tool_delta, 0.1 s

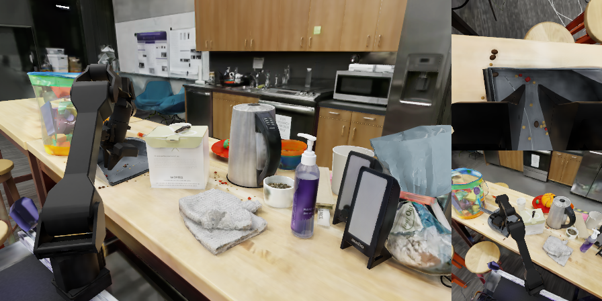R -363 323 805, -30 94 -16, -73 -11 68, 17. Camera 362, 0 33 95, 100 1 0

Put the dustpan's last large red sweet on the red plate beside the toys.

R506497516501500498501
